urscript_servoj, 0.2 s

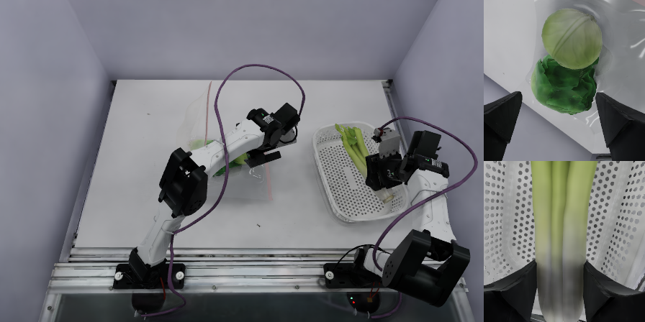R joints -23 69 52 -46 -22 -37, 257 -363 132, 53 19 -83, 34 -94 0, 45. L joints -48 129 119 -67 -27 25, 374 27 132, 47 15 -87, -81 -32 -50, 84. Camera -165 38 972, 50 0 -87, 0 -100 0
servoj([-0.4052, 1.2001, 0.8990, -0.8019, -0.3911, -0.6414]) # right
rq_move(117) # right
servoj([-0.8357, 2.2448, 2.0784, -1.1735, -0.4716, 0.4290]) # left
rq_move(0) # left

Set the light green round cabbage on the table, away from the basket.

servoj([-0.4052, 1.2017, 0.8990, -0.8019, -0.3909, -0.6410]) # right
rq_move(254) # right
servoj([-0.8626, 2.2715, 1.9854, -1.0698, -0.5257, 0.4513]) # left
